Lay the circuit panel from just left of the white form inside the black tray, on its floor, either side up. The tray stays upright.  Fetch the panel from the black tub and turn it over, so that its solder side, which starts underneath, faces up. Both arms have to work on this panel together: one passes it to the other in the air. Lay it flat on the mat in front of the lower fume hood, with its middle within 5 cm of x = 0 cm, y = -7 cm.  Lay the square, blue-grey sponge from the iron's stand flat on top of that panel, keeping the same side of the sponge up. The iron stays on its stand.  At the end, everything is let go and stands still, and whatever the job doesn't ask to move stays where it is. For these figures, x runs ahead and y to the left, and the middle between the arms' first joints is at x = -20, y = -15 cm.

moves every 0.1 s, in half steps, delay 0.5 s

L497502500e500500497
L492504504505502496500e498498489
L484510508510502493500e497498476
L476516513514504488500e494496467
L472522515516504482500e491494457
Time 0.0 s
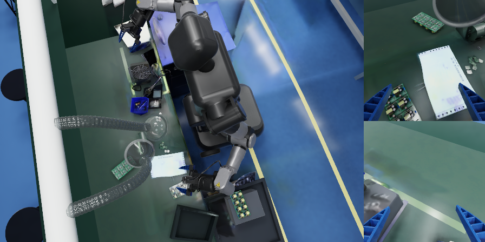C576 R402803453444559442428499569102e497735468 L491807242419558512513497599102e574762293

L471526516515504479500e489490450
L474530519517504476500e488488445
L480536518516502470500e484484440
L488538514513498465500e484480437
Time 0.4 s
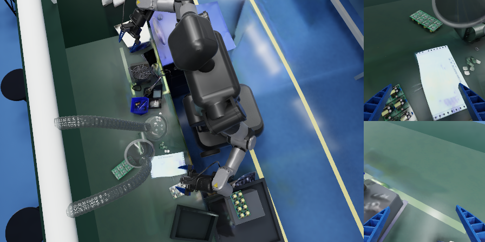C576 R402803453444559442428499569102e497735468 L489809243423561517513489599102e574762289

L495540507511496461500e482476436
L506542499507494459500e476472434
L514542490502492460500e476468437
L526540481497490459500e478466441
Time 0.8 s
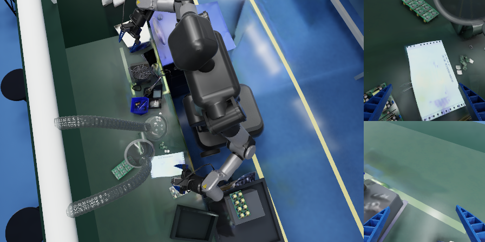C576 R402803453444559442428499569102e497735468 L484815247435572526510474596102e571759278

L534536470493486458500e476464444
L539530459487484459500e478462448
L542524454484484464500e479462453
L543516450483484468500e482462460
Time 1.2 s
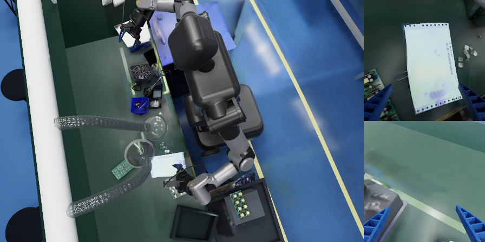C576 R402803453444559442428499569102e497735468 L485824247457586527494467594102e567754265

L543512447482484473500e483464466
L537506448482486477500e485468472
L531502456486488482500e489474477
L523500465489492487500e492480484
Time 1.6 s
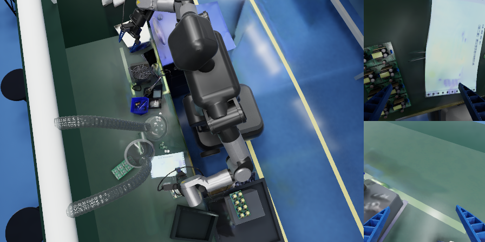C576 R402803453444559442428499569102e497735468 L493830239481597516474479594102e562746254

L513498478493496493500e496488492
L504498491e500496497
hold
hold
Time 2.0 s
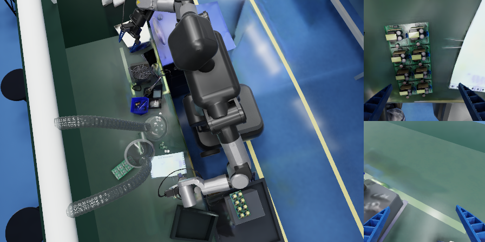C576 R402803453444559442428499569102e497735468 L501832229497600504460495592102e560740248

hold
hold
L501510498500500500479
L503520500500500500479
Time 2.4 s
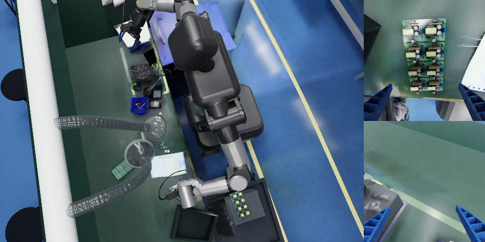C576 R402803453444559442428499569102e497735468 L502832226500600501459499591102e558739247

L500522503500498500489
L499520502e493496495
L499518502e493492493
L503514500
L499512502
L499510502
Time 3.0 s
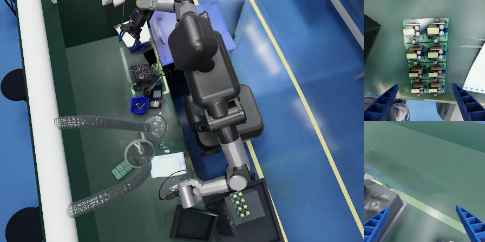C576 R402803453444559442428499569102e497735468 L503835225500600500458500591082e558739247

L499512502
L499512502
L499510502
L499510502e498496496
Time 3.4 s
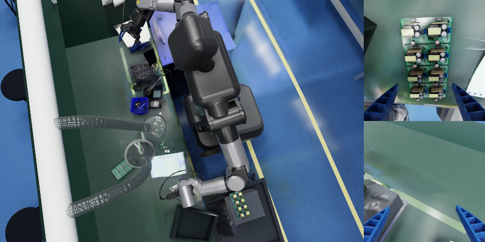C576 R402803453444559442428499569102e497735468 L503838225500600500458500591082e557739247

L499510502e498496496
L500506500
L500506500
L500508500
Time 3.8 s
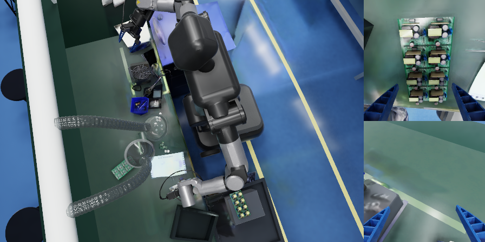C576 R402803453444559442428499569102e497735468 L503840225500600500458500591082e556740247

L499510502
L499508502
L499508502
L499508502
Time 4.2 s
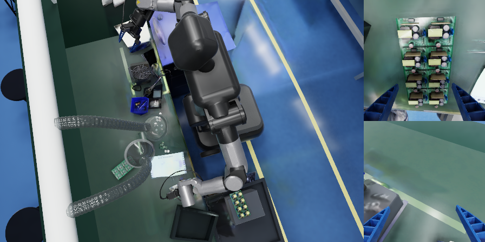C576 R402803453444559442428499569102e497735468 L503841225500600500458500591082e555740247

L499508502
L499508502
L499504502
hold
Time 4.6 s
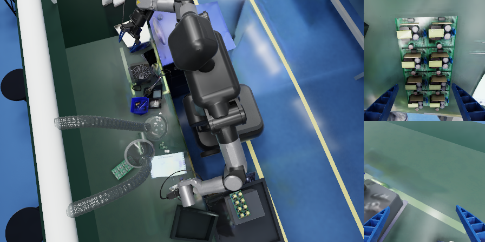C576 R402803453444559442428499569102e497735468 L503843225500600500458500591082e555741247

hold
hold
L499502502499498502460
L499502502499498502460
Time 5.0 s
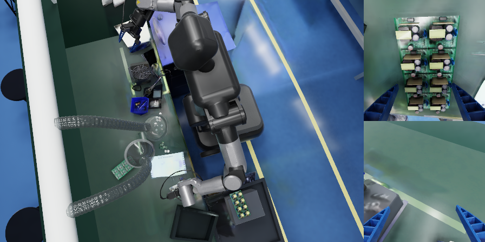C576 R402803453444559442428499569102e497735468 L503844225500600500458500591082e554742247

L500500503500500500460
L502500501500500500460
L502500501500500500460
L500500500500500500460
hold
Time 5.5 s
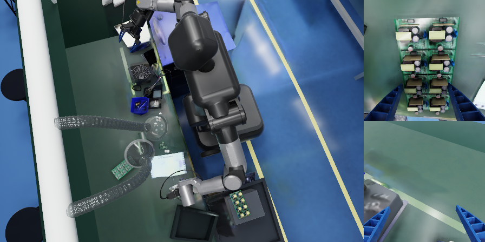C576 R402803453444559442428499569102e497735468 L503844225500600500457500590062e555742248

hold
L500488500
L500476500
L498470496
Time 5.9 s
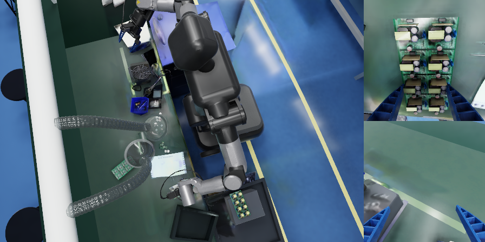C576 R402803453444559442428499569102e497735468 L503844226500600500458500591062e555741247

L498470496
L500474497
L501474498
L501472498
L500468497
L500468497
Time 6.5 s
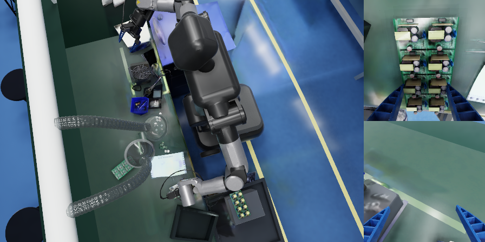C576 R402803453444559442428499569102e497735468 L503839226500600500458500591062e556739246

L500474497e500470486
L500488497e498478489
L502496497
hold
